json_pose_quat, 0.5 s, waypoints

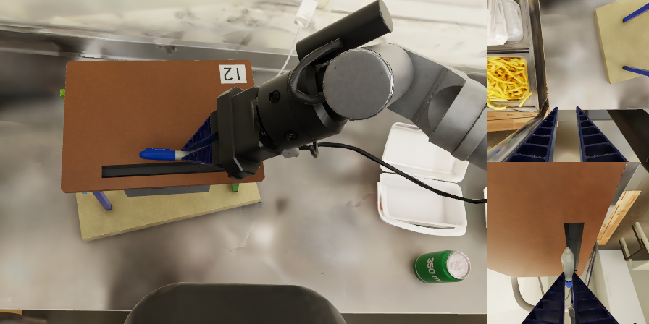R 340 15 330, -5 61 -79, -100 -8 0, 12. L 299 387 308, 17 1 -99, 0 -100 -1, 27. Camera 142 10 878, 32 -13 -94, 1 -99 14
{"right": {"position": [0.340, 0.015, 0.330], "rotation": [0.220, -0.696, 0.640, 0.240], "gripper": 0.012}, "left": {"position": [0.299, 0.387, 0.308], "rotation": [0.005, -0.996, 0.002, -0.085], "gripper": 0.027}}

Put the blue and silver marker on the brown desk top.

{"right": {"position": [0.331, 0.039, 0.329], "rotation": [0.216, -0.706, 0.630, 0.242], "gripper": 0.000}, "left": {"gripper": 0.028}}
